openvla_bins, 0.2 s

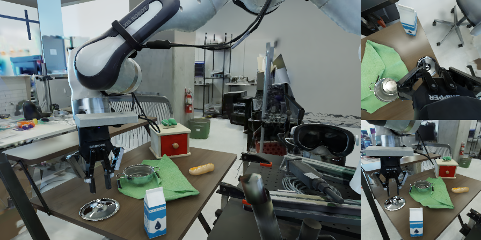R -198 165 582, 13 99 -3, -78 8 -63, 35. Camera 356, 0 -98 -21

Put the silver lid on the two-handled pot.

124 133 130 138 125 134 104
